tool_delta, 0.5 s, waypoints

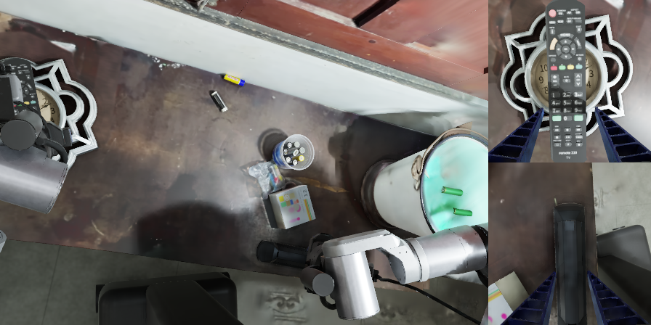R 451 825 -141, 33 94 -8, -21 0 -98, 46. L -128 792 116, -7 94 34, 98 -1 22, 73. Camera 866, 33 94 9, 94 -33 0

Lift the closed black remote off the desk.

R507499481500500500501 L494498514501499500501
